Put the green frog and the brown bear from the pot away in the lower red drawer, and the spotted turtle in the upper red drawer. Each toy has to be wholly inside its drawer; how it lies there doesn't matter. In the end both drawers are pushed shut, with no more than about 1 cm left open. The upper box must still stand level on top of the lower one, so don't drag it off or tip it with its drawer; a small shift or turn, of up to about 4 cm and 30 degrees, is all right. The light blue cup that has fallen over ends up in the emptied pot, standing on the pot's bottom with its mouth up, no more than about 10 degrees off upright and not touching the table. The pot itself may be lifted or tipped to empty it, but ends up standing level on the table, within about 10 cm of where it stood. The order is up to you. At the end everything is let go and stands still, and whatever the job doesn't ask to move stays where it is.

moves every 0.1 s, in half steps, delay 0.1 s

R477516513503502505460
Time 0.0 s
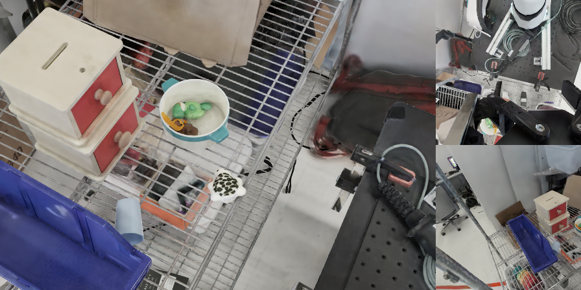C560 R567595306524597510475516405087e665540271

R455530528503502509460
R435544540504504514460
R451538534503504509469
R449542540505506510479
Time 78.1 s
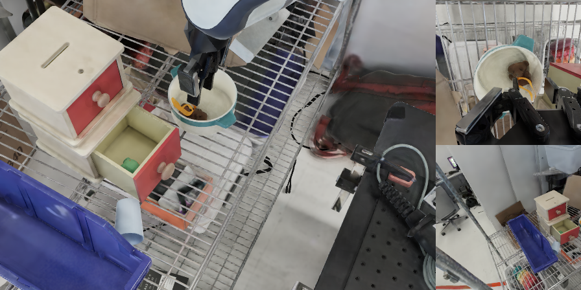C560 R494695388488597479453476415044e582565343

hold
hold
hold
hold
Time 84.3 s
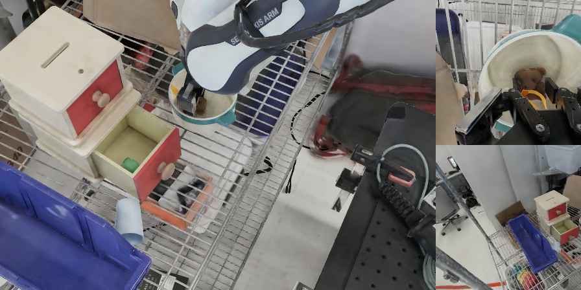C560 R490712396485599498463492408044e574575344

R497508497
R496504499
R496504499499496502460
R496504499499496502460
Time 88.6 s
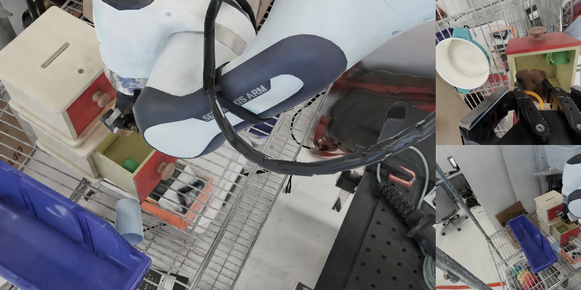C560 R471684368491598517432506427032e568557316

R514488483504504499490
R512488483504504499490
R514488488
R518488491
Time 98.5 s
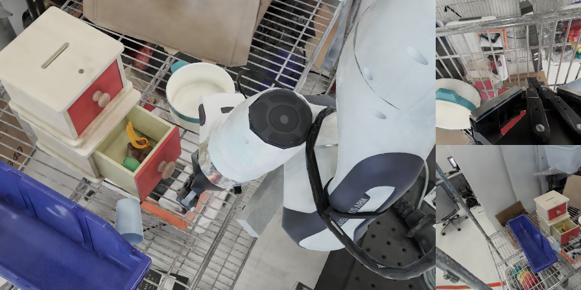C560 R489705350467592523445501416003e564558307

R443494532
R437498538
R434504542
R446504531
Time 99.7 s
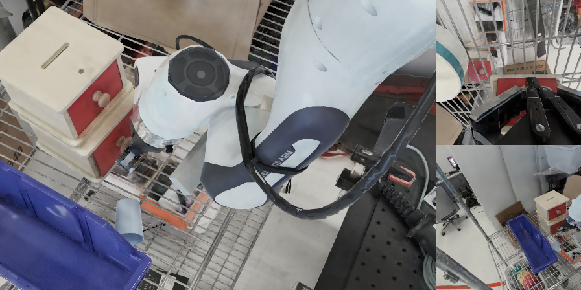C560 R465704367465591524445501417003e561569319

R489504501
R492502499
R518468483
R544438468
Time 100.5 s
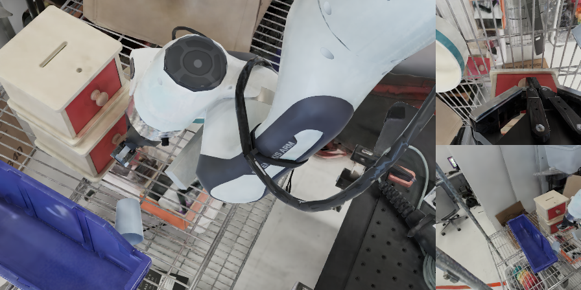C560 R464699366465591523445500417003e563566319

R535490478
R531492481
R526492483
R521492488
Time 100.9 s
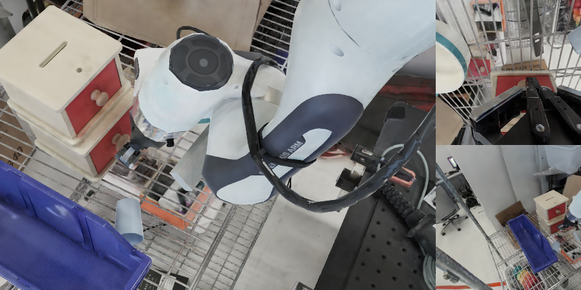C560 R467698364466591523445500416003e564563319

R515496494
R506500500
hold
R496504505
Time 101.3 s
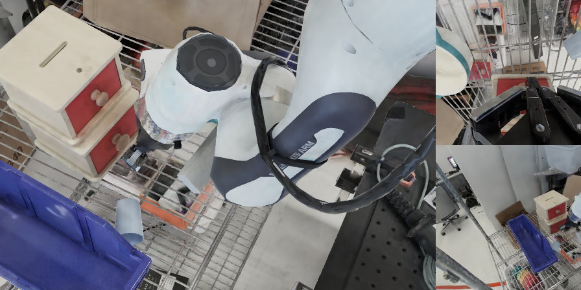C560 R469696362466592522445500416003e566561318

R494504504
R494502504
R493504502
R493504502
R494504500
R496504501
R496504501
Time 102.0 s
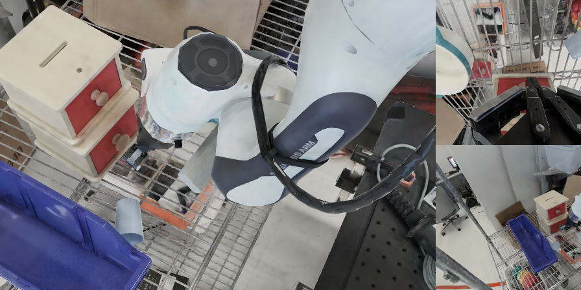C560 R469696363466591522445500416003e566561318

R495504503
R495504503
R495502503
R495502503
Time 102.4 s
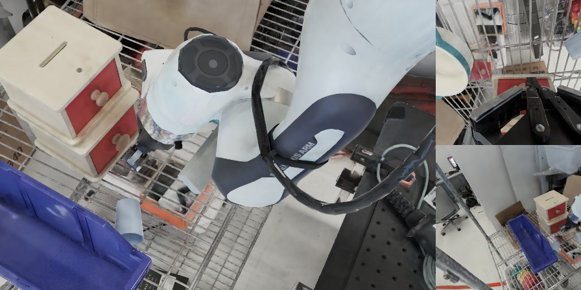C560 R470697363466591522445500417003e566561318

R495500503
R497500503
hold
hold
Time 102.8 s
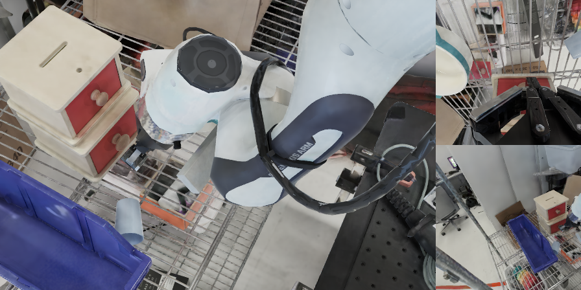C560 R469697363466591523445500417003e565562318

hold
hold
R499502485490514499540
R497502472481528500540
R495504456473538498540
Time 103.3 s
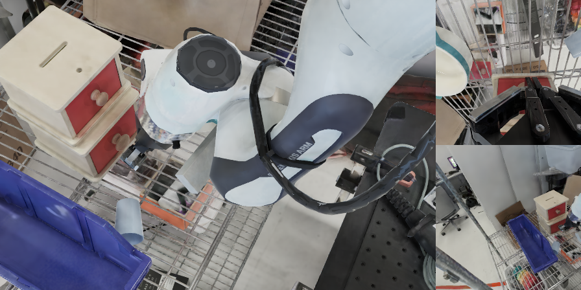C560 R469697363466591522442499418011e565562318

R496504448470544496540
R497502444468546496534
R499502445468548496525
R502500444466548493515
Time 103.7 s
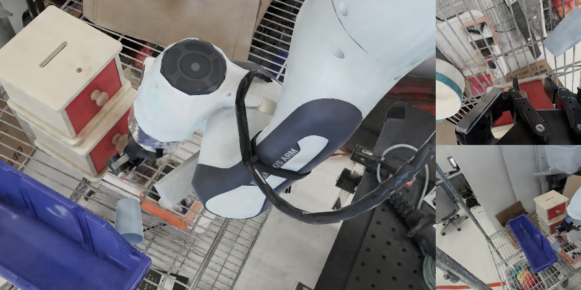C560 R467698357469594517427489433049e565562317

R503500444467548491505
R504498442467548491500
R502496442467548491500
R504496442470546490500
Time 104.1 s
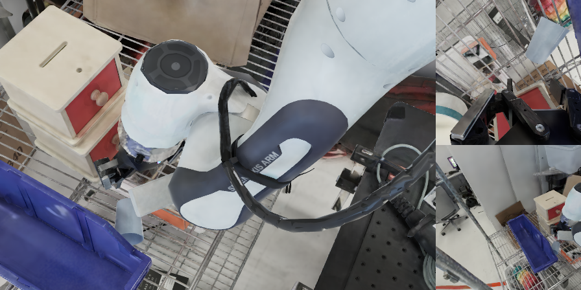C560 R466699350474596511413482454059e564562316

R503496446474542489500
R503496451478536491500
R504496461482524492500
R507496466484520493500
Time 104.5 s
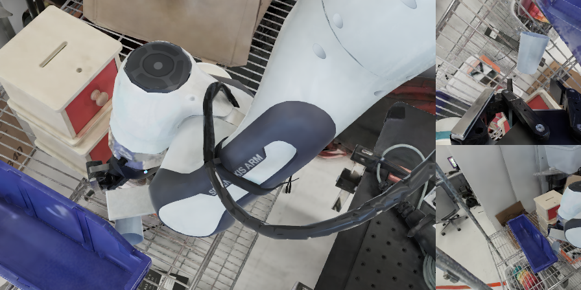C560 R466699345478597506405480474059e564562314

R506496468484520493500
R507498466484520493500
R504498461484520493500
R504498461484520493500
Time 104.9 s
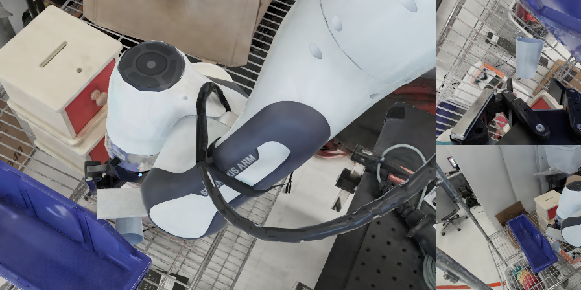C560 R466699342480598503403481486059e564562314

R503498465485514493500
R505498472489508494500
R505498478491504495500
R506498481491504495500
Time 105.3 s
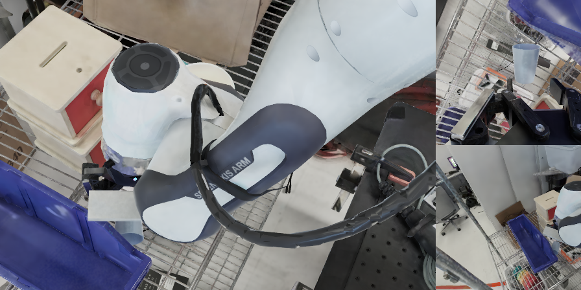C560 R465699340481598502402481491059e563562313

R506498481491502495500
R506498481491502495500
R503496484493500496500
R502496488
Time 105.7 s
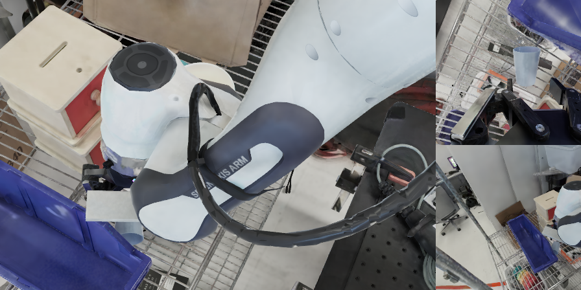C560 R466699339483598500402483493059e563562313

R502496494
hold
R504498501
R503498503
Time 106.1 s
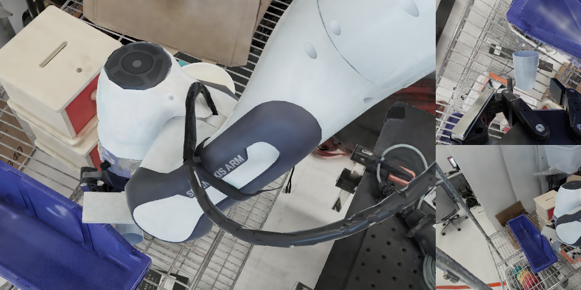C560 R466699338484599498402483493059e563562313

R503498503
R504498501
hold
hold
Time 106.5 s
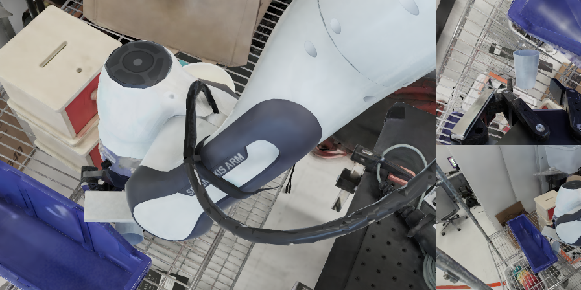C560 R466699338483599498402483492059e563562313

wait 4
R497526501500498500500
R492554504500496500500
R491572503
R484584505
R473580506
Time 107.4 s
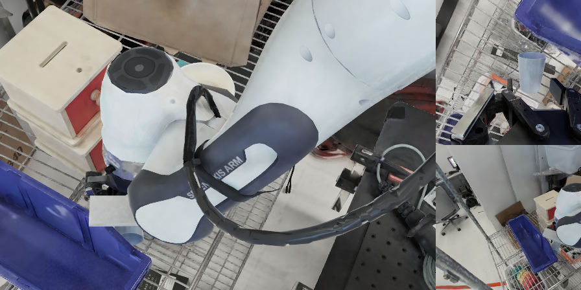C560 R467703337485599497402485491059e562564314

R466570508502498507500
R466550508502500507500
R468534508502500507500
R474524508502500507500
